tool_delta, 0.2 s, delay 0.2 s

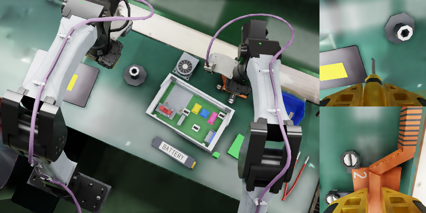R 208 1039 316, -8 100 1, 40 3 92, 10. L -137 919 348, 0 100 0, 85 0 -52, 19. Camera 1064, 0 97 24, 100 0 0

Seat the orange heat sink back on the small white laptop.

R502504488498501500494 L500500500500500500486
